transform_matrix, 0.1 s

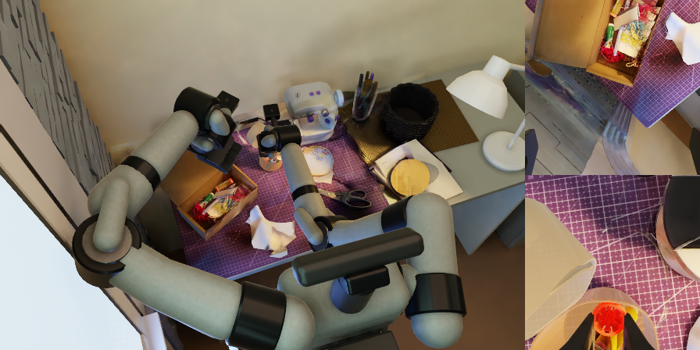R 588 -54 65, 51 -3 -86, -8 -100 -1, 16. L 391 153 396, 28 -1 -96, -65 -74 -18, 89. Camera -209 193 1293, 50 -13 -86, -26 -96 0
right matrix: 0.859 -0.079 0.505 0.588 -0.075 -0.997 -0.029 -0.054 0.506 -0.013 -0.862 0.065; gripper: 0.016
left matrix: 0.710 -0.645 0.282 0.391 -0.670 -0.742 -0.012 0.153 0.217 -0.180 -0.959 0.396; gripper: 0.089

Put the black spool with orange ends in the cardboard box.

right matrix: 0.861 -0.076 0.503 0.586 -0.071 -0.997 -0.028 -0.053 0.504 -0.011 -0.864 0.075; gripper: 0.013
left matrix: 0.710 -0.646 0.281 0.390 -0.670 -0.742 -0.012 0.153 0.217 -0.180 -0.959 0.394
